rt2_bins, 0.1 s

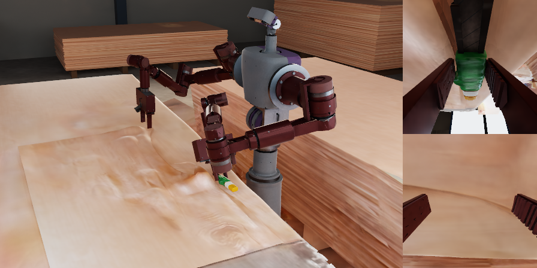R 405 -481 95, 1 -1 -100, 8 -100 1, 92. L 247 106 39, -7 47 -88, -99 -13 1, 33. Camera 894 1679 837, -32 -88 -34, -94 34 0

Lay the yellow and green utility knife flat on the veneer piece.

0 128 128 128 128 128 128 0 128 126 133 128 128 128 255
